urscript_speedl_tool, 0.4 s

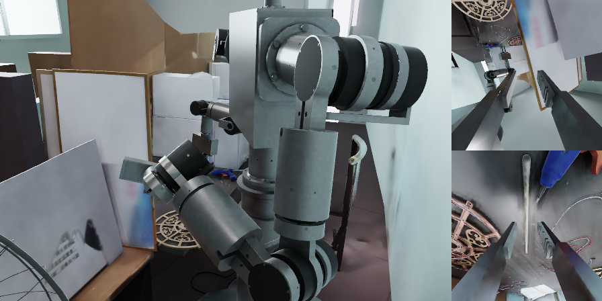R -114 647 1548, -11 99 -10, 67 0 -75, 26. L -187 345 814, -24 26 93, -94 -30 -16, 26. Base. Camera 704, 0 34 94, 100 0 0

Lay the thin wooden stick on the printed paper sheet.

speedl(in_tool([0.010, 0.001, 0.040, 0.00, 0.01, 0.01]), a=5) # right
rq_move(167) # right
speedl(in_tool([0.000, 0.000, 0.000, 0.00, 0.00, 0.00]), a=5) # left
rq_move(172) # left
set_base([0.000, 0.000, 0.000])
